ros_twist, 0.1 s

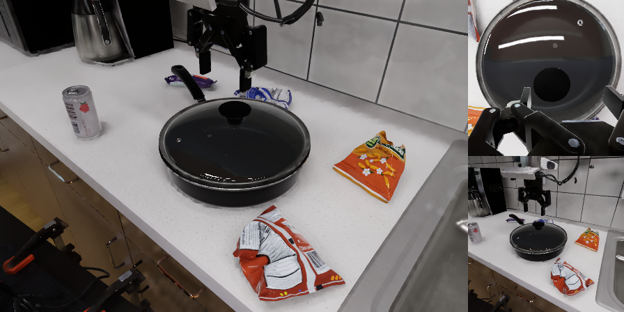R 476 -115 173, -1 2 -100, 16 99 2, 87. Camera 37 -425 423, 67 44 -60, 55 -83 0

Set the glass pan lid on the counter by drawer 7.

twist: {linear: {x: 0.009, y: -0.021, z: -0.001}, angular: {x: 0.00, y: 0.00, z: 0.00}}
gripper: {position: 0.087}
